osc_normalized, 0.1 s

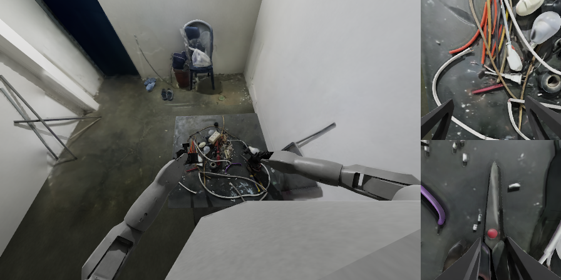R 352 -336 15, 22 14 -97, 47 -88 -2, 31. L 463 109 138, 24 -7 -97, -20 -98 2, 89. Base. Head -17 63. Camera 176 40 923, 44 -13 -89, -29 -96 0

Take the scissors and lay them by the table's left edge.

[0.003, 0.011, 0.053, 0.019, -0.004, -0.011, 1.00, 0.042, 0.032, 0.027, -0.020, -0.014, 0.015, -0.98, 0.000, 0.000, 0.000, 0.000, 0.000]
